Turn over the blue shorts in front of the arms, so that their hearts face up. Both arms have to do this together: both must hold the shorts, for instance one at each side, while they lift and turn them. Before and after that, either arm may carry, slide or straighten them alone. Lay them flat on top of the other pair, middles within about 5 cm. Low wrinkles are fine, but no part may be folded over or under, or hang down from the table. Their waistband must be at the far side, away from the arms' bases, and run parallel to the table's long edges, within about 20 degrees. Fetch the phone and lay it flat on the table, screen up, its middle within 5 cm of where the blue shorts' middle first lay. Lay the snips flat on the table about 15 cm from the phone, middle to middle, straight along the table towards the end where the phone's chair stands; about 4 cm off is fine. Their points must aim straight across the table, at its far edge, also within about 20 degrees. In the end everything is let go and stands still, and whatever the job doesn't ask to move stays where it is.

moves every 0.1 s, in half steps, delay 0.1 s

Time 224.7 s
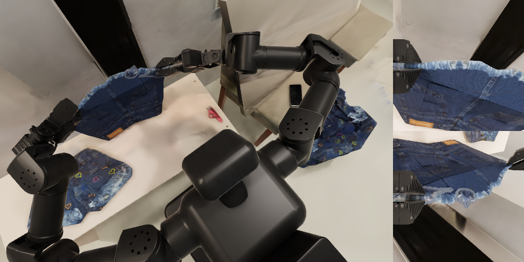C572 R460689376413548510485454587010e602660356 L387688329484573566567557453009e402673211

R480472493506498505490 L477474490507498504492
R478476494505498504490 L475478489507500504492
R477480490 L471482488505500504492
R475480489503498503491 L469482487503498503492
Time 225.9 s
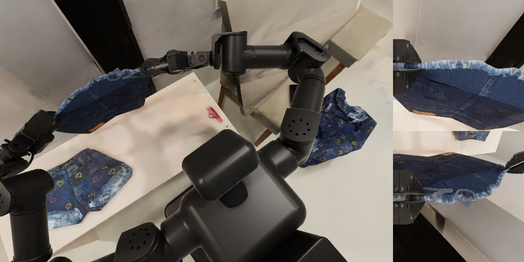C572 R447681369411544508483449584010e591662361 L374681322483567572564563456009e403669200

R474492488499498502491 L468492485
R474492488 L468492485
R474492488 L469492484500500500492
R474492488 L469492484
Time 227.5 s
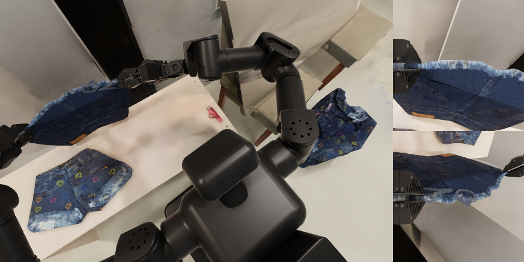C572 R427681357411545505480451585010e567664364 L354680310485569571564562454009e404666197

R475494486 L468494485
R474492488499498502491 L469494487
R474494488 L469494487502500501492
R474494491 L469494487
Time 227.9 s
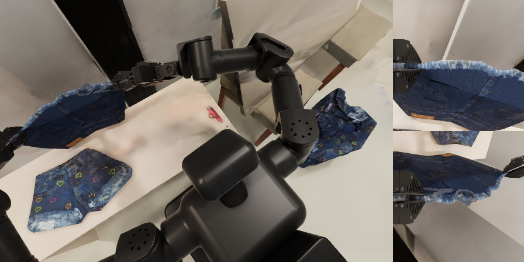C572 R422681354411546503478453585010e562664363 L348680307485569571564561453009e403666198

R474492488500500500491 L468494485
R474492488 L471494485500500500492
R483492496 L478494492
R484496494500498500491 L480496493
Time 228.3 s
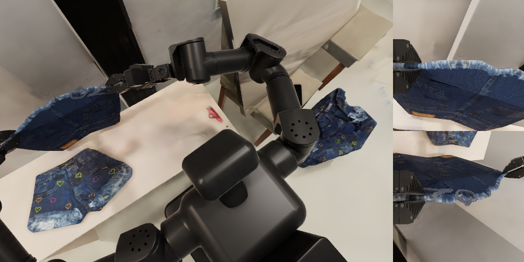C572 R418681351411546502477453585010e557664363 L344680305486570570564561452009e403666200

R481498491 L476500488
R476498488 L472500484
R475500489 L472500484500500500492
R475500489500500500491 L472502484
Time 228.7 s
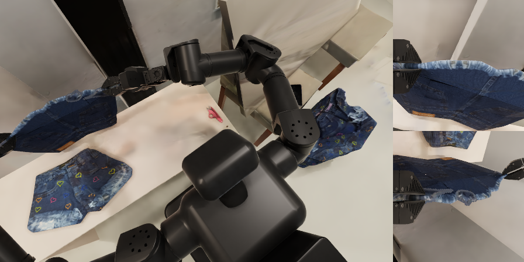C572 R414682349412547501476454585010e553665362 L340681302486570570563561452009e403666201

R476500488 L471500485
R476498488500498500491 L472500484500500500492
R478498492 L475500486
R484502488 L479502485
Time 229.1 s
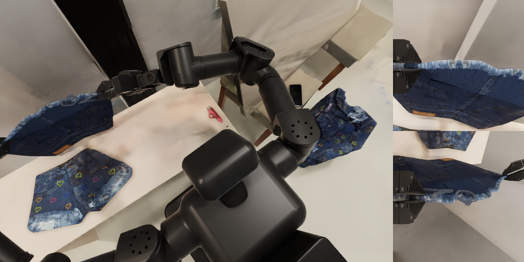C572 R410683345412548499475454585010e548665361 L336682299487570570563560451009e402666203

R489506482500498503491 L484506478502502501492
R491508479502496501491 L485508474
R490510478 L485510471
R488508477502496501491 L485510471500500500492
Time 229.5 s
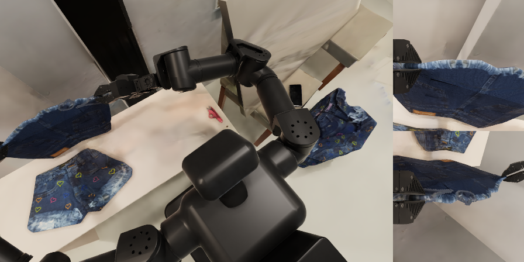C572 R407685341412547498473454584010e546666360 L333685294489570570562560450009e402666204

R490510478 L485510474502502501492
R493508486 L487506481
R502506486502498501491 L496504480
R507508482502496501491 L504506477502502501492
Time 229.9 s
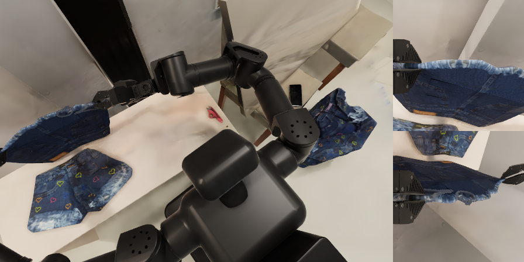C572 R406687337412547496471453584010e544667359 L332687290490570571561561449009e403666202

R510510479502496501491 L505510473
R510510482502496501491 L505512476502502501492
R511510481 L507510474502502501492
R511512481503496500491 L507512474502502501492
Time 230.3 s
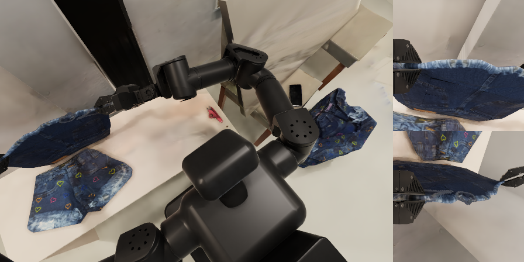C572 R408689333412547494469452582009e545668359 L334689286491569572559562448009e404665197

R511514478 L505514473500502503492
R509510487 L503510481
R510510488502498501491 L504508483502502501492
R512512486502496501491 L507510480
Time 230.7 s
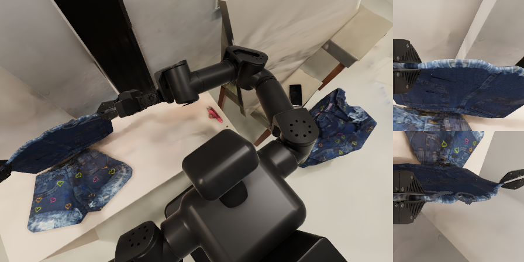C572 R409691329412547493467451581009e546670359 L335691281492569572558562447009e405663191

R514514483503496500491 L508514475502500504492
R516514482503496500491 L510516477
R514514483 L511520475499502502492
R516516485503498500491 L511520475499502502492
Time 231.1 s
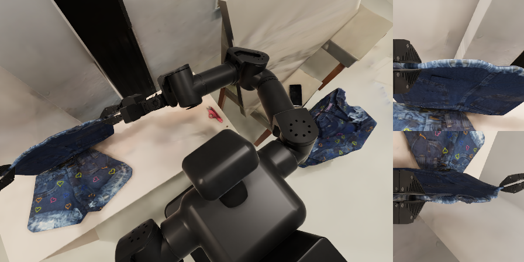C572 R412694324412547490465450579009e548671359 L338693277491567574556565448009e408657185

R516514482503496500491 L509518474502502501492
R514514483 L509518474
R509508492 L502514483
R508510491503498500491 L502512483500500503492
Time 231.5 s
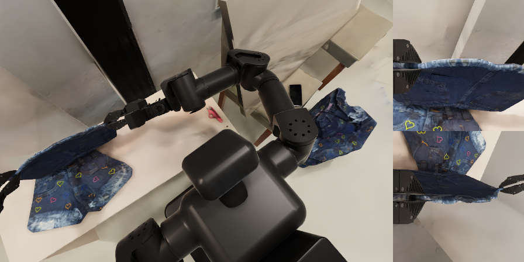C572 R415697320412547489463449578009e549672359 L341696273492566575554566447009e409651182

R511514491503496500491 L506514481
R514518483 L508520475500500503492
R516518485503498500491 L508520475500502503492
R514516483503496500491 L507520477
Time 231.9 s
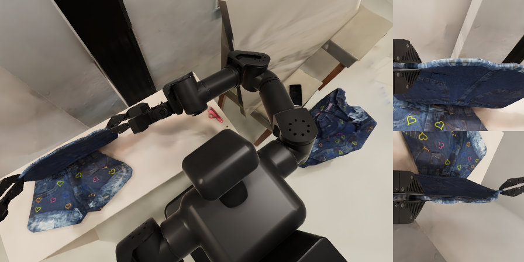C572 R417700317413547488461448576009e551673359 L343699270492565576551568447009e411647180

R513516485 L504518477502500501492
R513516485503496500491 L505518476
R513516482 L505518476500500503492
R508510491 L502510483
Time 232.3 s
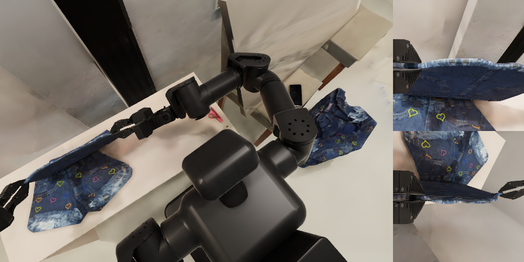C572 R419703314413548486459447574009e552674359 L346703266493564576550569447009e412645179

R508512494503498500491 L500514484500500503492
R509514489 L502516483
R512520484503496500491 L504520477500500503492
R512520484 L504520477
